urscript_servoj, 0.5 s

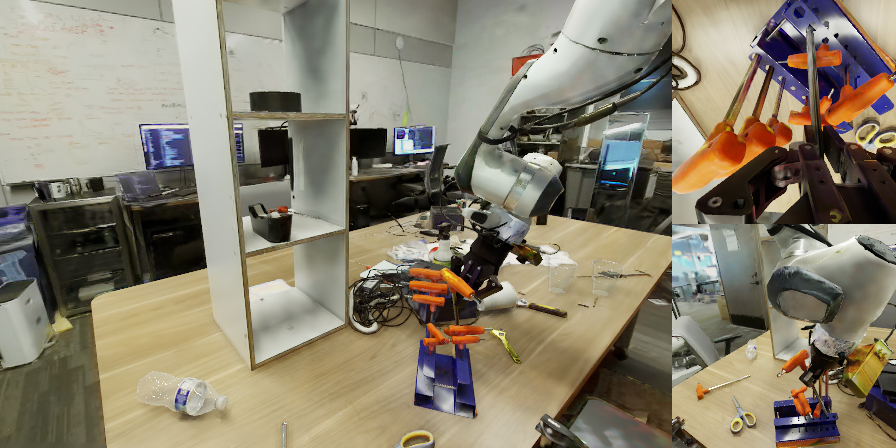R joints -10 13 -20 -135 49 137 -150, 463 -177 205, 22 38 -90, -97 18 -16, 8. Camera 80 429 587, 78 -55 -29, -58 -82 -1
servoj([-0.1687, 0.2317, -0.3464, -2.3599, 0.8491, 2.3887, -2.6247])
rq_move(228)

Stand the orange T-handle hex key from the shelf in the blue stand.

servoj([-0.2273, 0.2467, -0.3464, -2.3239, 0.8489, 2.2892, -2.7059])
rq_move(255)
